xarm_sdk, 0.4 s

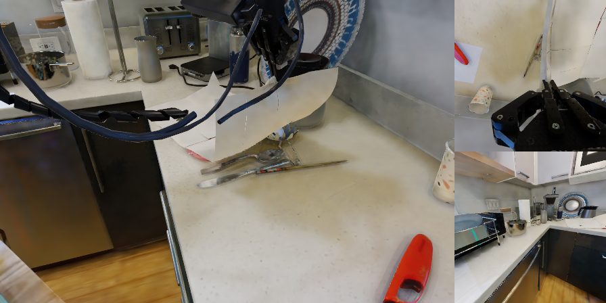R 542 -385 236, 31 -14 -94, 41 91 0, 7. Camera 71 -605 411, 68 48 -56, 57 -82 -1
arm.set_servo_cartesian([542.5, -385.1, 236.2, 179.8, 19.9, 156.0])
arm.set_gripper_position(68)

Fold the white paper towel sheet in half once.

arm.set_servo_cartesian([578.3, -322.2, 280.2, 179.9, 19.9, 155.8])
arm.set_gripper_position(0)
